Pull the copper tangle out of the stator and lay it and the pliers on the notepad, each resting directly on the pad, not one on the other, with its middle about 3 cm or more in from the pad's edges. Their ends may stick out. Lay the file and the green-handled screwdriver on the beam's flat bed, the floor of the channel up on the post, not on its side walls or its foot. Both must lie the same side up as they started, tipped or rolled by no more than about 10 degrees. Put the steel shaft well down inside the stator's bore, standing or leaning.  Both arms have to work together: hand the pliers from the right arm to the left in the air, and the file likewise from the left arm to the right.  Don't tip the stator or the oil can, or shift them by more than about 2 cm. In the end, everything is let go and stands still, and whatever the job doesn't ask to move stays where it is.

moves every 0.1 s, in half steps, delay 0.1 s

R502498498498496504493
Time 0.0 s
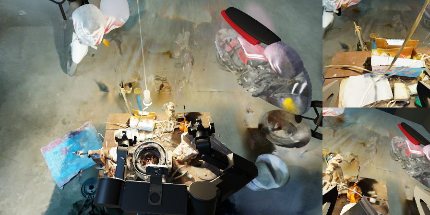C557 R551742381507530595596471502099e614756313 L435805392503538593600503496099e418816277

R502498494495492510493 L500496502
R513490485493488517489 L500496502
R515486479493482520493
R524484474491482523489e543470419
R522488472488478525493e538474413
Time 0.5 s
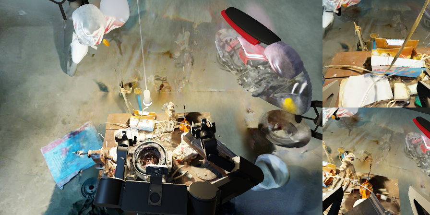C557 R552742379486539591597489520082e619753303 L435805392503538593600503496099e418816277

R526480476492480525500
R529484478490482527500
R533488486488484527500
R535488488486484525500
R535496488487486521500
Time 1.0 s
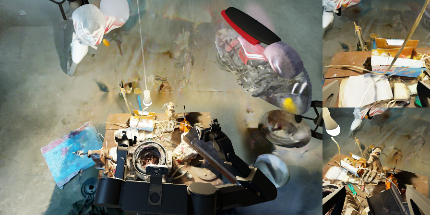C557 R554738371455542579589515543078e626748283 L435805392503538593600503496099e418816277

R531502484491486517500
R522528472492484503500
R516540467499484492500
R505556460503482482500
R499562458505484478500
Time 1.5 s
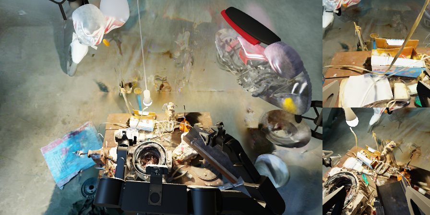C557 R556746362442545568579512560078e627745268 L435805392503538593600503496099e418816277

R498544470503490484500
R494542464505488484500
R487548455510482477500
R485548461503486486500
R487542463505486486500
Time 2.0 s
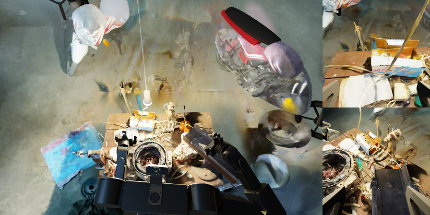C557 R555756354442551563573497569078e625748261 L435805392503538593600503496099e418816277

R489546457510482477500
R487544461503488488500
R485542463505488488500
R489548457510482477500
R487542461503486488500
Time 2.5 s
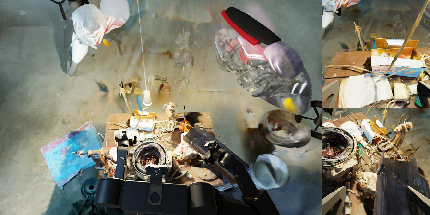C557 R553767345444558559558477578078e622755254 L435805392503538593600503496099e418816277

R487540463505488486500
R487548457510484477500e476540466
R483540459503486488500e474542468
R482540467505486488500
R486552469509482477500
